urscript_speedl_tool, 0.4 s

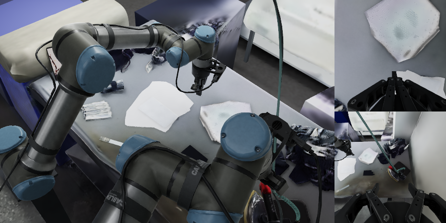R 213 685 397, 32 89 32, 68 1 -73, 88. L 137 1034 990, 1 100 -1, -48 0 -88, 0. Camera 1098, 0 76 65, 100 0 0

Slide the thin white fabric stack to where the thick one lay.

speedl(in_tool([0.000, 0.000, 0.000, 0.00, 0.00, 0.00]), a=5) # right
rq_move(0) # right
speedl(in_tool([-0.102, 0.080, 0.011, -0.01, 0.01, -1.06]), a=5) # left
rq_move(254) # left
